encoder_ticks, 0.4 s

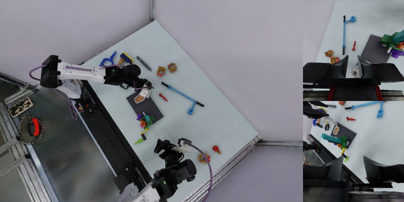R joints -7 66 54 -42 -43 -14, 265 -223 190, 49 63 -60, 51 -77 -39, 71. L joints -29 92 63 -8 20 38, 374 57 165, 50 -67 -55, -86 -38 -33, 31. Camera 217 -169 955, 15 21 -97, 81 -59 0
1971,2797,2661,1568,1554,1886,71,1716,3092,2763,1961,2272,2475,31

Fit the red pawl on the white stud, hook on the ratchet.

1926,2793,2641,1630,1566,1999,71,1687,3318,3104,1642,2038,2173,37
